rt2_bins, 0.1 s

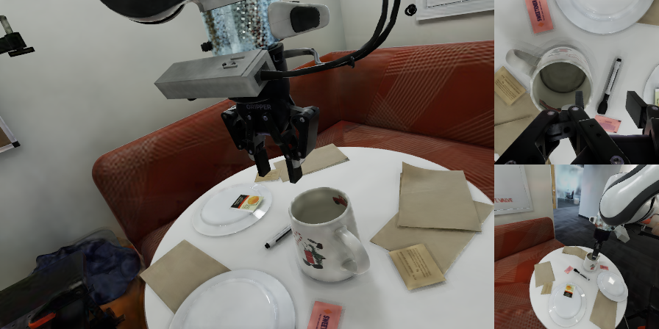R 542 -96 161, -3 4 -100, -34 94 5, 50. Camera 366 -423 367, 34 83 -44, 82 -49 -29

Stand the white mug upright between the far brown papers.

0 129 128 126 128 128 128 111
